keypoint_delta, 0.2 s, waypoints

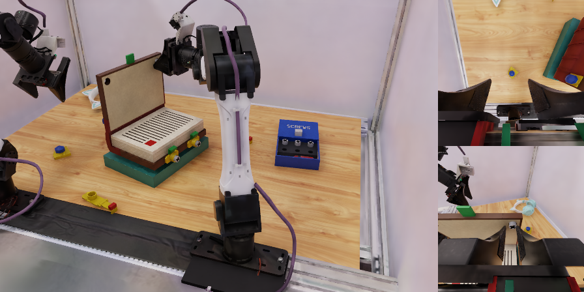R -170 365 1068, -82 -1 57, 57 0 82, 25. L -484 437 1008, 18 82 55, 95 0 -31, 89. Camera 623, 0 52 86, 100 0 0

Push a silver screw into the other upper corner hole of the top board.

R527496481503500507499500499 L500500500505500498496500502
